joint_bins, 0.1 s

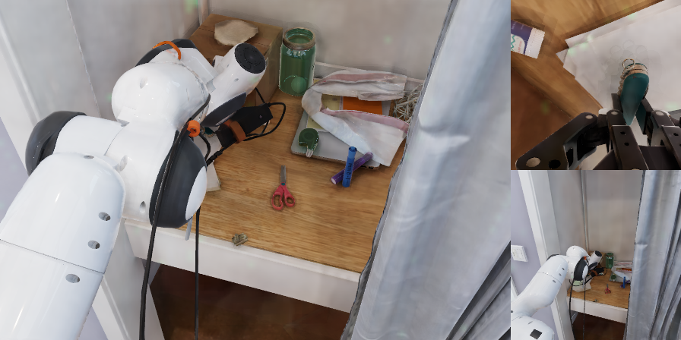R joints 14 64 9 -63 32 139 -84, 752 353 42, 11 53 -84, -98 20 0, 20. Camera 59 -275 877, 56 37 -74, 55 -83 0

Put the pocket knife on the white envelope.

128 131 128 131 127 127 127 0
